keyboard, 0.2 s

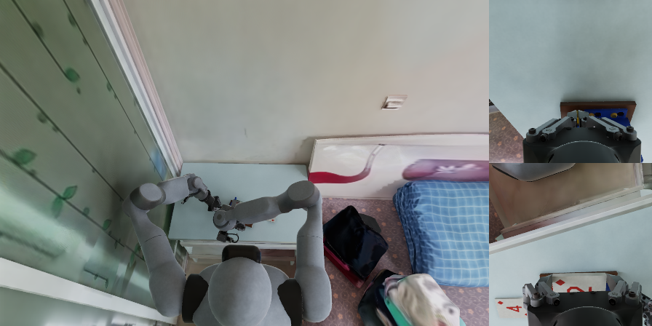R -73 1316 500, 8 96 27, -95 -1 31, 82. L -137 1364 593, 51 85 -16, 29 1 96, 3. Camera 1396, -1 83 56, 100 2 0

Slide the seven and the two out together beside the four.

R> d1 s16 x13 L> r1 x1
